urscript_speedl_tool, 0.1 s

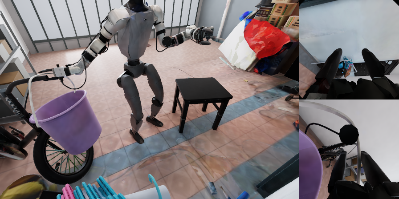R -568 364 660, -90 -2 -43, -18 -89 41, 32. L 310 196 763, 34 0 -94, -16 -99 -6, 50. Camera 1147, 0 62 78, 100 0 0

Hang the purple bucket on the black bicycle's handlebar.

speedl(in_tool([-0.027, 0.002, -0.096, 0.00, -0.03, -0.03]), a=5) # right
rq_move(129) # right
speedl(in_tool([0.000, 0.000, 0.000, 0.00, 0.00, 0.00]), a=5) # left
rq_move(101) # left
